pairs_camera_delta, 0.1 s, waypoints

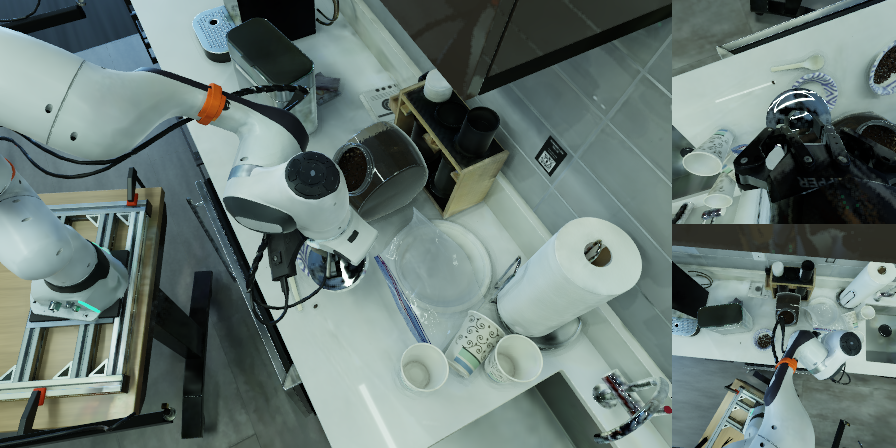R -8 64 899, 6 38 92, -15 -91 39, 42. Camera 988, 0 -46 -89

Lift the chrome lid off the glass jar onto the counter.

position x=+26 y=+48 z=-1 rotation rx=-1.8 ry=-5.6 rz=+6.3 grip=-41
